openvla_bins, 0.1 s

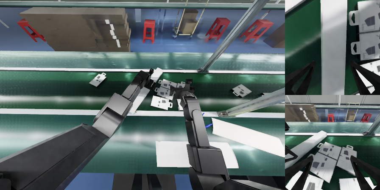R 250 -56 554, 0 -61 79, 100 1 0, 99. L 37 -76 658, 17 23 96, 85 45 -26, 94. Base. Camera 588, 0 -51 -86

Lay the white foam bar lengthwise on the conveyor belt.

128 128 128 128 128 128 253 128 128 130 129 128 128 220 128 128 128
